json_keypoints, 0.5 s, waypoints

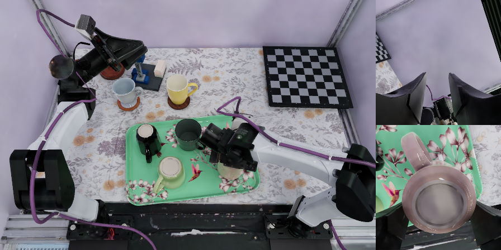R 185 -112 108, 47 -13 -87, -24 -97 2, 86. L 369 146 419, 51 -81 29, -44 4 90, 34. Camera -182 7 948, 51 2 -86, 0 -100 -3
{"right": {"points": [128.5, -95.9, 213.0, 198.1, -60.8, 107.6, 172.4, -163.2, 109.3]}, "left": {"points": [307.2, 243.5, 384.5, 356.9, 147.5, 443.3, 380.6, 145.3, 394.5]}}

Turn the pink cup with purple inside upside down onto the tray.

{"right": {"points": [124.3, -93.7, 187.8, 192.6, -81.3, 84.5, 175.4, -144.4, 86.3]}, "left": {"points": [307.2, 243.5, 384.5, 357.0, 147.5, 443.2, 380.6, 145.3, 394.6]}}
